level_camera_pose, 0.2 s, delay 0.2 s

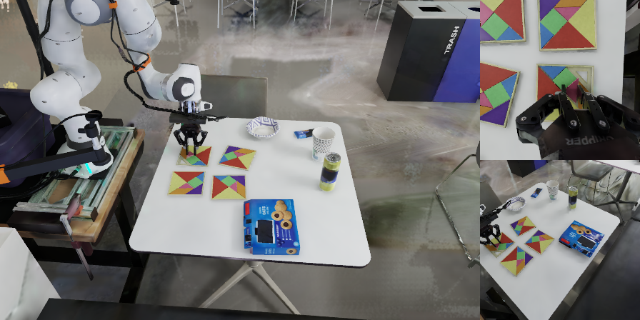R -199 891 1089, -2 95 -33, -100 1 7, 28. Camera 920, 0 65 76, 100 0 0
R450723522498595467400501507028

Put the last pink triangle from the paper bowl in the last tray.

R449723525497594466400500507026
